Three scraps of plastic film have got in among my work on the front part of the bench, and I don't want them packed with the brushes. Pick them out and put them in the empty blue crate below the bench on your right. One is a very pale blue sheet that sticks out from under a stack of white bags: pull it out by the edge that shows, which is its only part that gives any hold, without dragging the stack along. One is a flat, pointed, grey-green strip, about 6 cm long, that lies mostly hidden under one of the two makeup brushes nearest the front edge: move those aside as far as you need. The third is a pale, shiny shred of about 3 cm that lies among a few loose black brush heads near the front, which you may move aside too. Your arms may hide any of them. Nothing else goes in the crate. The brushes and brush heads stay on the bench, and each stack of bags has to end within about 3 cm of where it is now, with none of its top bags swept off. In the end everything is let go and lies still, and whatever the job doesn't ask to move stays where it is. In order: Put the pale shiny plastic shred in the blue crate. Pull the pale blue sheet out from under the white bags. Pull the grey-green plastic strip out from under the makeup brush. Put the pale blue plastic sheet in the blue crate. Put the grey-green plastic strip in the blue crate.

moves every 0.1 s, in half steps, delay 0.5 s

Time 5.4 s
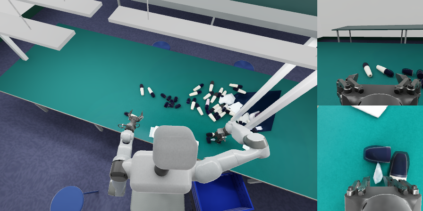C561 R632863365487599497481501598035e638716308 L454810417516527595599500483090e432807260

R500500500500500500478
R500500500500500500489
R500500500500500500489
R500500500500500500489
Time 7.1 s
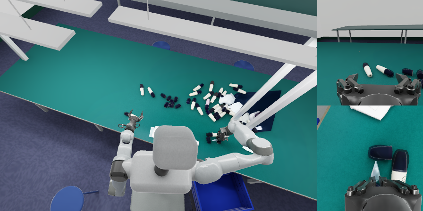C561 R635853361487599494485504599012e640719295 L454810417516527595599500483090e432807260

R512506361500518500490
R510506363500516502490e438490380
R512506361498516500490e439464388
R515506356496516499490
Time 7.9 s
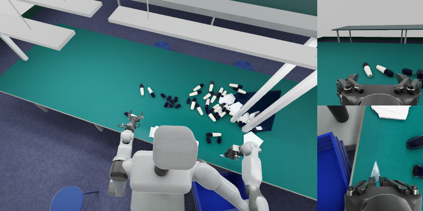C561 R640841320480598503516500599012e625750232 L454810417516527595599500483090e432807260

R514518357496518499490
R516540370498520498490e446462459
R514558375498520498490e457472470
R510582387493514497490
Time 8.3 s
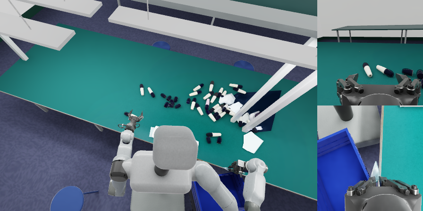C561 R643842291482598506528499596012e610742213 L454810417516527595599500483090e432807260

R507600408495510497490
R500616443498508498490
R500624460497508496490
R499630480499506496490
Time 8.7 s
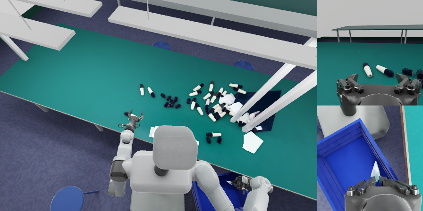C561 R646849266484598507538500593012e599736204 L454810417516527595599500483090e432807260

R498632486498506498490
R496632488498506498490
R501630492500506498490
R501630492500506498490e515576550
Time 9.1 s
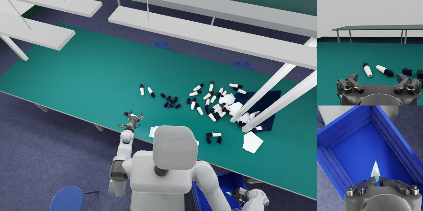C561 R648868252488599505542501591012e595742203 L454810417516527595599500483090e432807260

R503630490497506496490e517576558
R502630488495504497490
R501630492497504496490
R502604498
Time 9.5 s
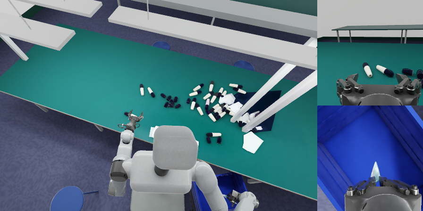C561 R648898248491600504546501589012e596760210 L454810417516527595599500483090e432807260

R500580502
R505550503
R503532504
R504514501500502500524
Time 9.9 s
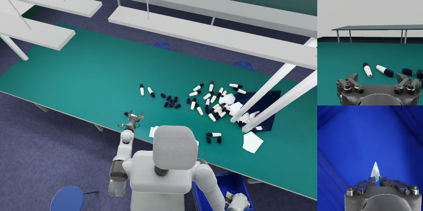C561 R649924244495600502549501587012e598775222 L454810417516527595599500483090e432807260

R504504501500502500524
R504500501500500500519
R504498499500500500505
R504498499
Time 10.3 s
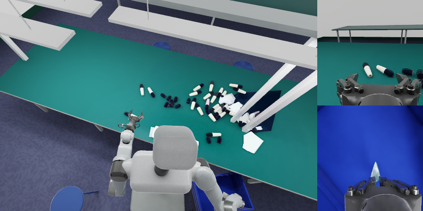C561 R648936244495600502549501587012e599785232 L454810417516527595599500483090e432807260

R504498499
hold
hold
hold
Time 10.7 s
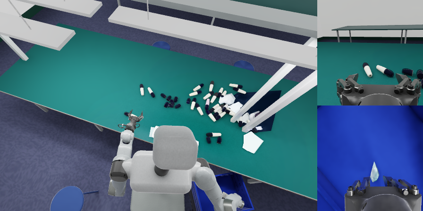C561 R648937245495600502550501587034e599786234 L454810417516527595599500483090e432807260

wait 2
R501472504500498502500
R499442506
R499404510503494504500 Le466492503
R493380509503492506500 Le456490504
R497370507503490506500
R497370508503490506500e515394437
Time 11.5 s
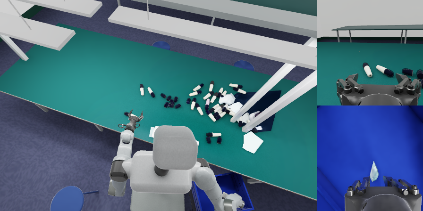C561 R648935245494600502550501587034e599783231 L454810417516527595599500483090e431806260

R499370508503492506500e519392449
R501368506501490506500 Le460490506
R499368508503490506500 Le456488506
R499368510503490504500
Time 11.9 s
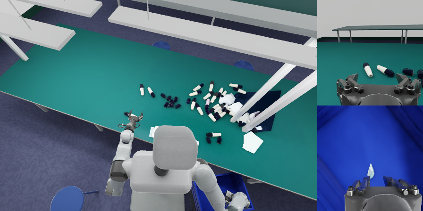C561 R648913248490599504546501589034e600769218 L454810417516527595599501483090e427805261

R496370515501492504500
R491372522501492506500e510398486
R483380539503490508500e513406494 Le472492504
R477388550503488508500 Le471492506
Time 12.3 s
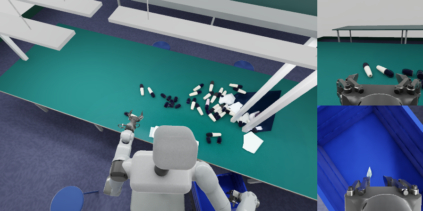C561 R647887251484599506542501591034e602749209 L454810417516527595599500483090e425805261

R467408576503500506500
R459424591500514502500
R448446604502516502500
R443462611505514503500
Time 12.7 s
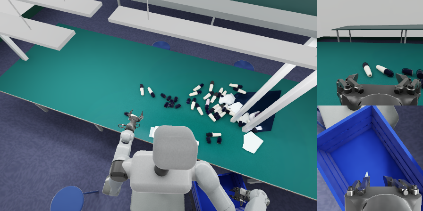C561 R645865256480598508538501592034e603734206 L454811417516527595599500483090e423804261

R440478616505514505500
R439484622505512503500 Le480494505
R437488624505512503500 Le479492505
R433488625505512503500e537552533
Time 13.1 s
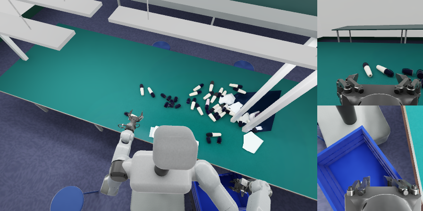C561 R638846274477597511545501589034e605724206 L454811417516528595599500483090e420803262

R429490622505512503500e538556539
R423488622505512505500
R418490615505512505500 L485516494492504503460
R413490612505512503500 L470530490484510504460
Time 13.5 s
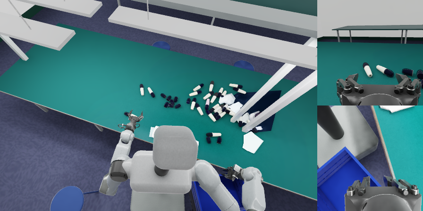C561 R627842297477596515556500583034e610728210 L454810417516527595599500483090e418803262

R404492603505514503500 L443546486475514510463e415460514
R397492600507512505500 L428562480469516513482e396444521
R390492591505514505488 L420564481470518514493
R389494585501516504488e624340702 L422566481468518515500
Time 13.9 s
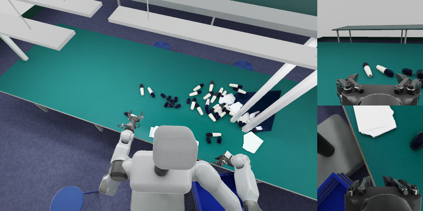C561 R614841320477595520567501575034e618738219 L454812417518530594598500482080e414801263

R374510563490518501491e609364735 L421564483468516515500
R347518557486520504500e576436744 L423562483468518513500e407414552
R327522547487520506500e545486740 L429568486468518513500e410408566
R326518541489518506500e518510736 L434574487466518515500
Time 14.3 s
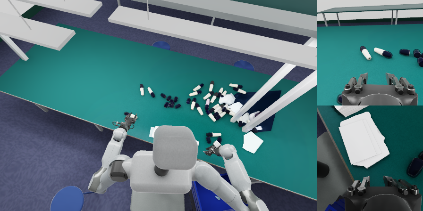C561 R596839341476593528576500565031e628740235 L443823412527549583595502468043e398792267

R329514533491514507500e491520730 L459580496477510509500
R343508531495510505500 L471576510493502505500
R357504533498512502500 L495570507e500500526
R359504531499512504500 L499558510e500498526
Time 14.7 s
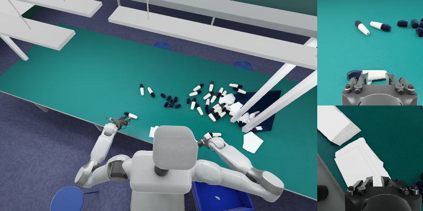C561 R578839355480593530586502551022e641726268 L429836409532569565589501455043e383780275

R361506528497512505500 L497538508
R361506530499512504500 L497526507
R359506531499512504500 L499512504
R361508528497514505500 L496504503e489482510
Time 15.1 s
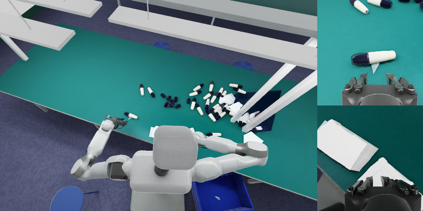C561 R549841363481593530593508535022e637729308 L425851409532576556587499450043e379775284

R361506532499516504500 Le483476511
R361506530499516506500 L492502499
R364516526499518504500 L496502499
R374526524496522503500e362540554 L496500499
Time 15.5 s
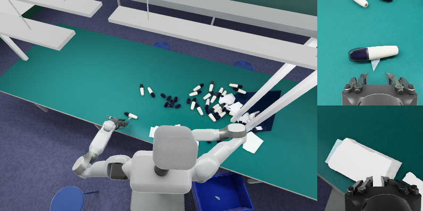C561 R527842369482593531597510524022e622735335 L425857411532577555587500450043e379776287

R401536512496522499500e378534538
R431538510497520494500 Le485478510
R456532500497514494500 Le484474512
R471522498497510496500
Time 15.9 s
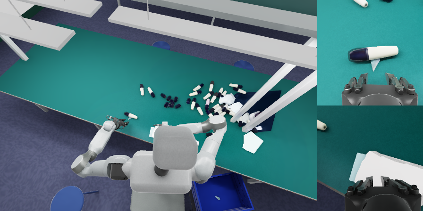C561 R498844378485593533599513507022e595745353 L425857411532577555587500450043e378773289

R488512498
R494504499
hold
hold
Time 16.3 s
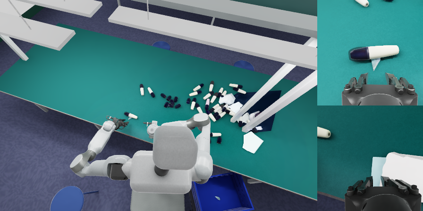C561 R484851380492594532599511491022e576751360 L424857411531577555587500451043e377772289

hold
hold
hold
hold
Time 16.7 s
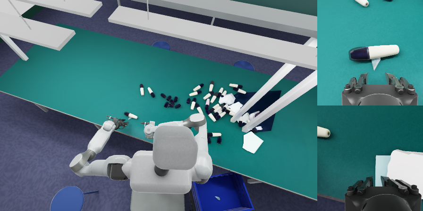C561 R482852380494595532599510489022e572753360 L425857411532577555587500451043e376771290

R500504502500500500505
R501508504500500500505
R501510504
R501510504
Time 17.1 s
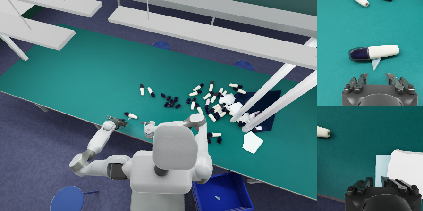C561 R482852380494595532599510489022e572753360 L424857411532577555587500451043e376770290

R499510504
R499510504502500498500e488494504
R499510504e488494504
R499508504
R501508506
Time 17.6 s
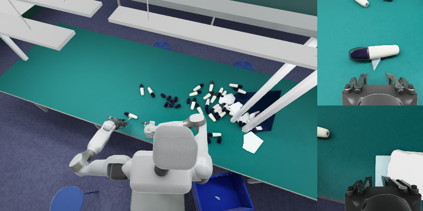C561 R482854381494595531599510489026e571754360 L424857411532577555587500451043e376770290

R501508506
R499510506
R499510504
R501510504500500498500
